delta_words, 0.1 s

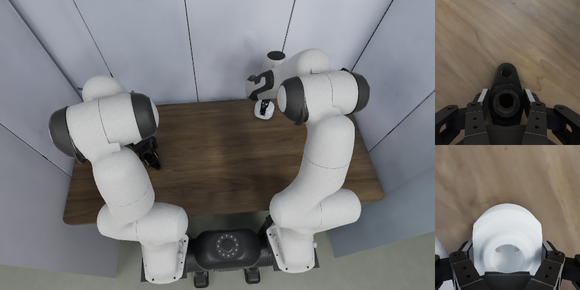R 215 1055 789, 1 100 -1, -34 0 -94, 67. L -319 1063 520, 28 92 -28, -71 0 -71, 40. Camera 1110, -1 88 48, 100 2 0

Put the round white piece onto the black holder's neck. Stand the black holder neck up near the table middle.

R up 21 near 1 tipaway 0 close 40 L right 22 up 34 away 5 ccw 3 tipleft 1 close 40
